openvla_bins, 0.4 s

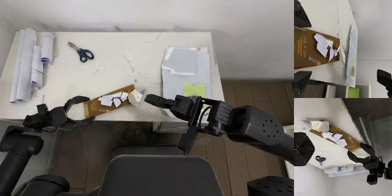R 5 3 566, -77 -21 61, -48 -45 -76, 0. L -260 47 711, 88 -27 39, 39 88 -26, 90. Camera 724, 0 -30 -95

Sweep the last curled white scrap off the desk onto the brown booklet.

129 127 126 128 128 128 0 127 124 131 128 127 127 166
